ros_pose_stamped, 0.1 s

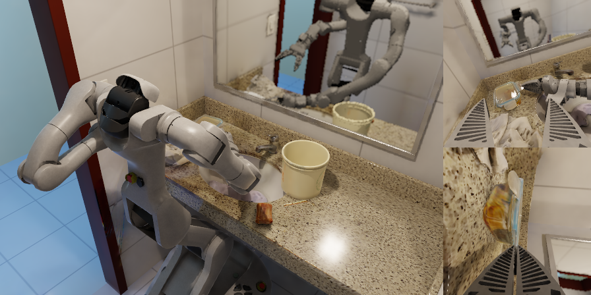R 629 221 70, 63 77 -8, -3 13 99, 1. L 366 252 215, 94 -2 -35, -12 -96 -26, 119. Camera -623 -839 1087, 63 53 -56, 64 -77 0
right_pose: {position: {x: 0.6286, y: 0.2208, z: 0.0703}, orientation: {x: 0.210, y: 0.705, z: 0.625, w: 0.261}}
right_gripper: {position: 0.0011}
left_pose: {position: {x: 0.3661, y: 0.2519, z: 0.2146}, orientation: {x: -0.813, y: 0.123, z: -0.564, w: 0.074}}
left_gripper: {position: 0.1191}

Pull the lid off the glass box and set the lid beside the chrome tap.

right_pose: {position: {x: 0.6167, y: 0.2078, z: 0.0666}, orientation: {x: 0.242, y: 0.697, z: 0.609, w: 0.292}}
right_gripper: {position: 0.0000}
